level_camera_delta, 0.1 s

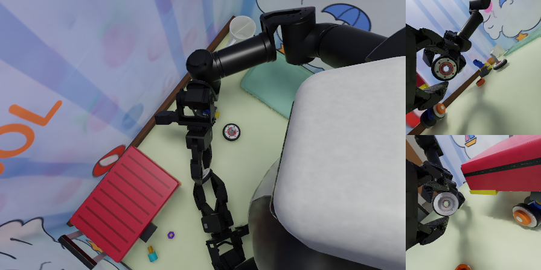R 2 745 22, 8 61 -79, 31 74 60, 67. L 5 746 22, -27 8 96, -60 77 -24, 69. Camera 871, 0 98 21, 100 0 0

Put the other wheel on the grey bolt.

R500500500500500500485 L500500500500500500518
